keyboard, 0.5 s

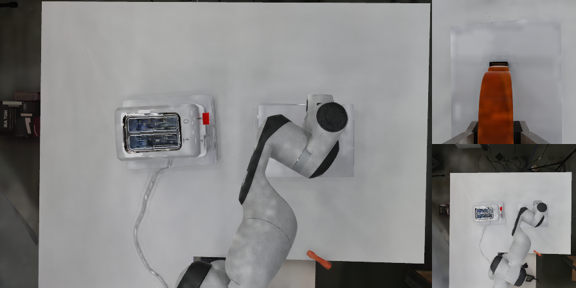R 191 1346 -5, 0 99 -15, 0 15 99, 16. Camera 1558, -6 100 -2, 100 6 0

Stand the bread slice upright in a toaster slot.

> r81 w4 x1
